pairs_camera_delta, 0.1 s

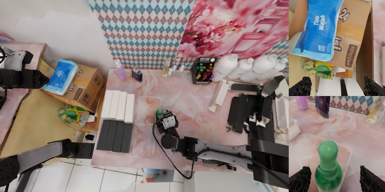R 96 97 637, -28 -71 64, 94 -34 3, 58. L -427 -66 479, 4 -9 100, 100 4 -3, 59. Camera 712, -2 -37 -93

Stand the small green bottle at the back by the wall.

R: position x=-4 y=-5 z=-8 rotation rx=-1.2 ry=-1.7 rz=+2.7 grip=+1 | L: position x=+0 y=+0 z=+0 grip=+1
